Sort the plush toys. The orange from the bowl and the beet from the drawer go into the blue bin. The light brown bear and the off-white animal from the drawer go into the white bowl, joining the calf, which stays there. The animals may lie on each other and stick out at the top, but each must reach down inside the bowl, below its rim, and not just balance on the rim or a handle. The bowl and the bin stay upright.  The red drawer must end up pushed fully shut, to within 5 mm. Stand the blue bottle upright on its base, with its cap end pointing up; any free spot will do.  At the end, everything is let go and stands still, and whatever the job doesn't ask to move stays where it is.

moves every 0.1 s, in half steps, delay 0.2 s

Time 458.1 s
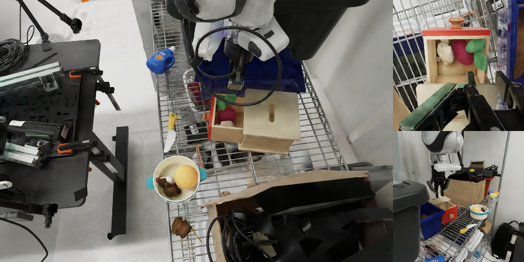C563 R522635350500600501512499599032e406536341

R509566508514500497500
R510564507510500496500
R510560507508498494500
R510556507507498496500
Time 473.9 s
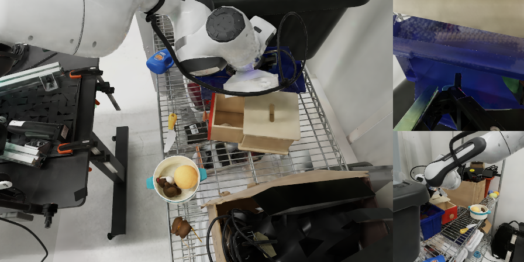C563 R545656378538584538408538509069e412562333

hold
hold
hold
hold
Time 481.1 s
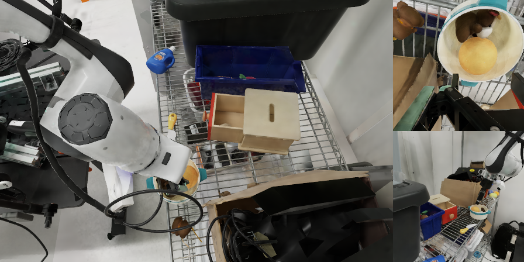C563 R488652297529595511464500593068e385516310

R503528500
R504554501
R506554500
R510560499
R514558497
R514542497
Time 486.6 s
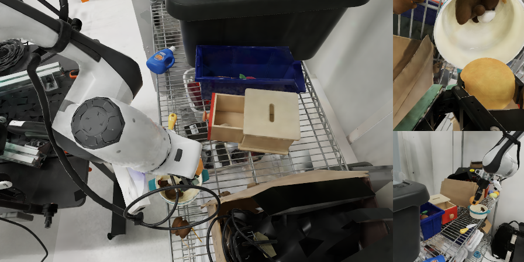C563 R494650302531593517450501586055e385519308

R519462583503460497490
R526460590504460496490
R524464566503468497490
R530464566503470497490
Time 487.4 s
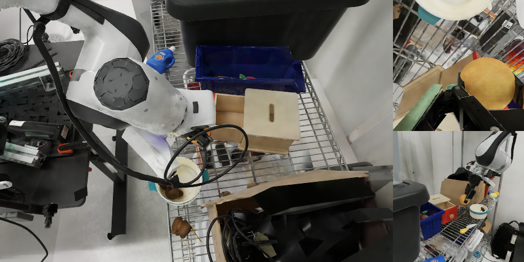C563 R500644324528592528426502567055e386519309

R541472578503470497490
R544470586503468497490
R539472572503472497490
R541472575503472497490
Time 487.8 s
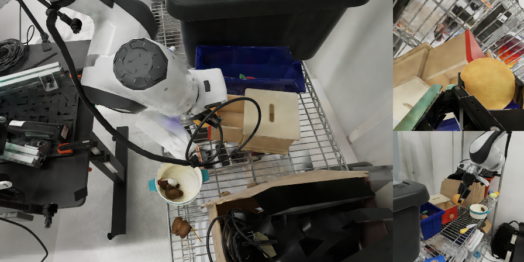C563 R504642335526591532419502559055e388520311

R541472578504470496490
R546472585504466496490
R540474571504472496490
R541474575504472496490
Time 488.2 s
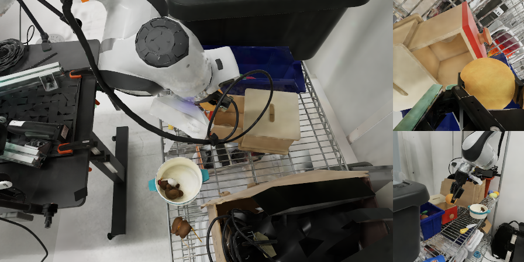C563 R509639345524590536413503549055e392523313

R543474579504468496490
R546472587503464494490
R541474572504470496490
R543474576504468496490
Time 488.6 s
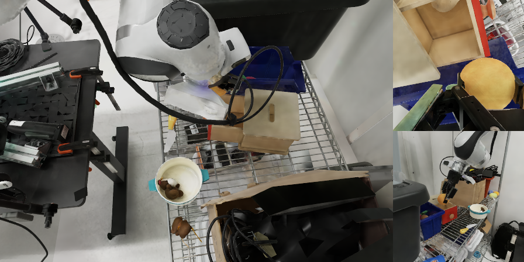C563 R514638356521589540407505538055e395527316

R543476579504464496490
R546474585506462494490
R549478590506454491490
R551480593507448490490
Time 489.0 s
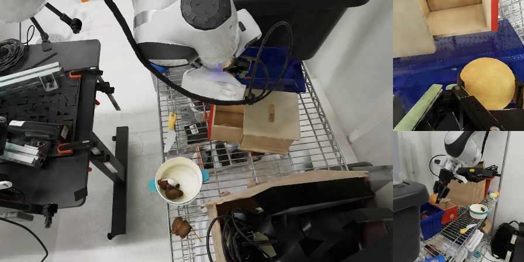C563 R518636367516589543403506524055e400532319

R543504579507446490490
R538526563508446491490
R529554545507462493490
R523570534507476496490
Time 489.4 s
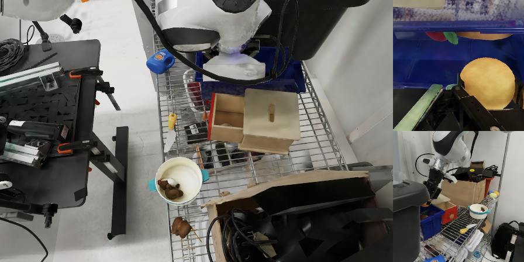C563 R522638379509588547400509501055e405541324

R517574528507486496490
R514554523506490497490
R517538517504492496490
R520526514503494494490
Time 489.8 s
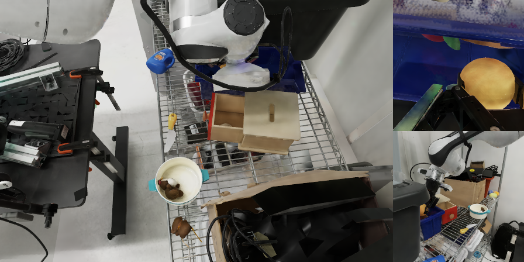C563 R522651382505587550401509493055e409551326

R521518513500494494490
R520510511500494494490
R520506511500494494490
R518504510500494494490
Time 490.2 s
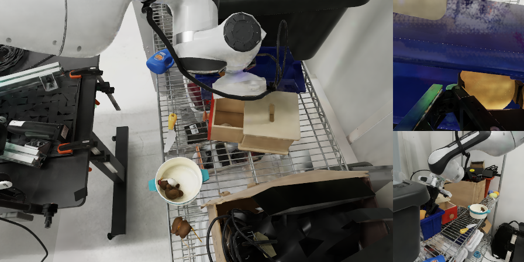C563 R522658383504586550401509493055e410557327

R517504508500494494490
R513506507500494494490
R513506507500494494490
R514506506500494494490
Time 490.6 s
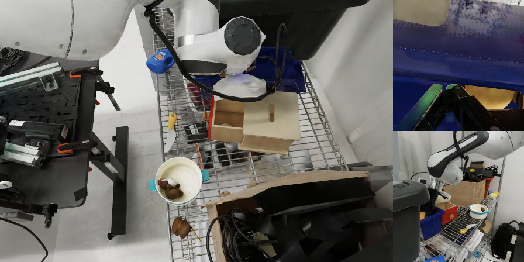C563 R523660384504586550401509493055e411559328

R513502504500494494490
R514498503500496494490
R513494501500496494490
R514492500499496496490
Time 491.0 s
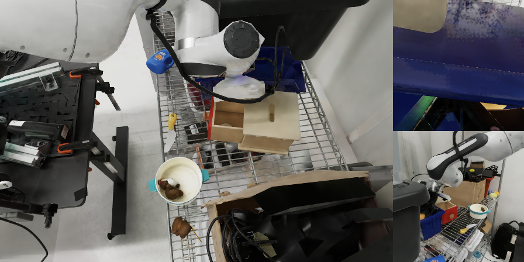C563 R523662385504586551401510493055e411561329

R513492499499494496490
R511492500499494496490
R510492501499496496490
R506492500
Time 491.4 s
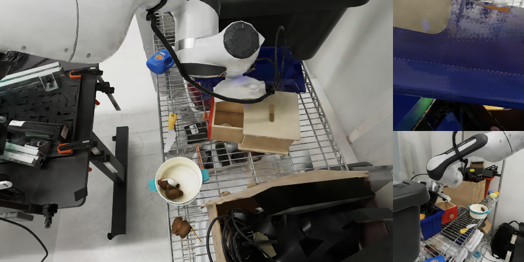C563 R524662385505586550401511492055e411561329

R501494501
R500494503
R497496503
R497496503
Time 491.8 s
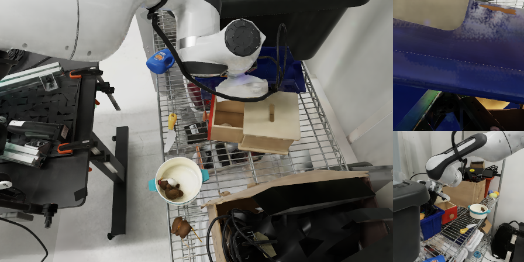C563 R525662384506587550401512491055e411561330

R497496503
R497496503
R497496503
R497496503
R496498501
R497498500
hold
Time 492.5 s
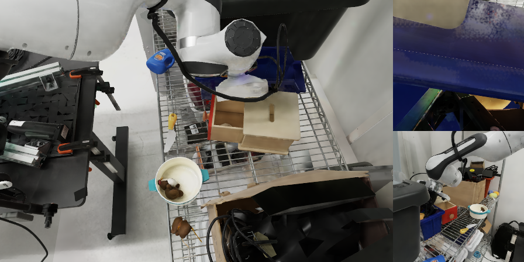C563 R525662385506586550401512491055e411561330

hold
R497498500500498500516
R499498499500498500516
R499498499500500500516
R500498500500500500509
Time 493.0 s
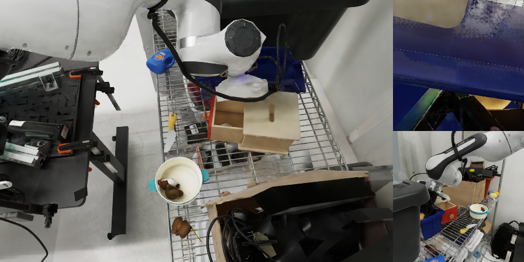C563 R525662385505586550401512490061e411561330

hold
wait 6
R499454493
R500408486
R498370473499502501500
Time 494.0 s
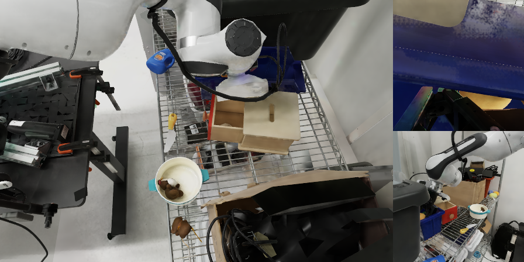C563 R525661385506586550401512490071e411560330

R494346463497504503500
R484380465493520507500
R477422472487534510500
R470468476483544511500
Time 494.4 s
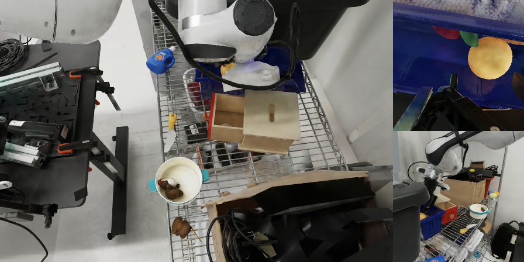C563 R529641380508587549401514492071e409551329

R472496475479550510500
R474508466476552510500
R476508459475554509500
R479506453475554509500
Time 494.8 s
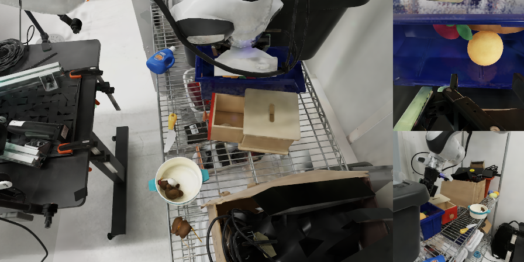C563 R527635377512591541401508512071e406540329

R479504448473554507500
R480506444473552507500
R480510441472552506500
R481512439473552504500
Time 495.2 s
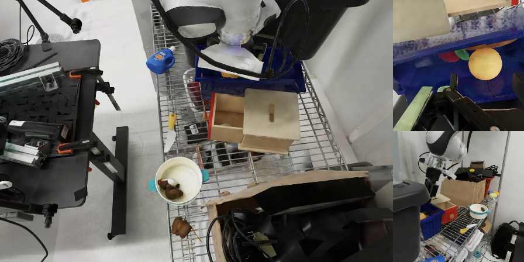C563 R525636369515595527407505536071e404533333

R481516439473550504500
R481518439473550504500
R481522439473550504500
R481524442473550507500
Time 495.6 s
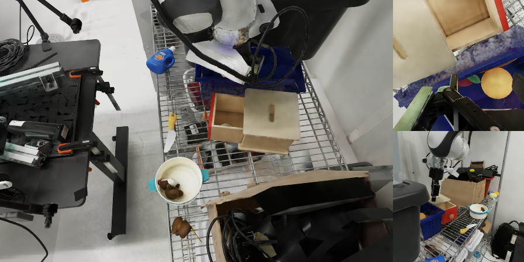C563 R524637359516598511418507557071e403530338

R481526445473550507500
R483528449473550510500
R487526456475546509500
R496522470480534506500
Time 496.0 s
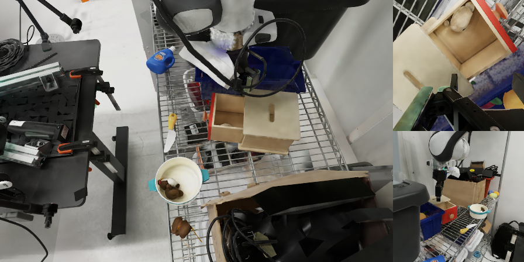C563 R522639349513599496435512575071e403529342

R503528477482530504500
R506534480482530504500
R508538483482528504500
R511540489483522503500
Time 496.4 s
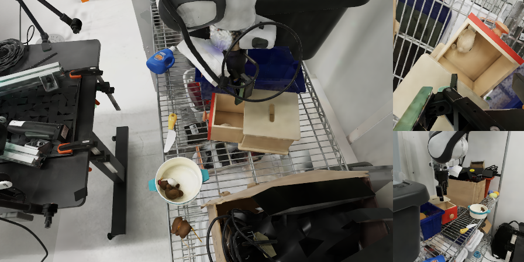C563 R520639344507599486448516584071e404530345

R511540491483522503500
R511540491483524503500
R511542491483526503500
R513540493483524503500
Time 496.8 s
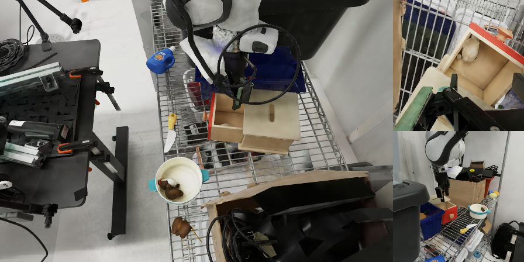C563 R519641341503598480458519589071e405534348

R513536496486516500500
R513532499489508500500
R511530500490504499500
R510526499492504500500
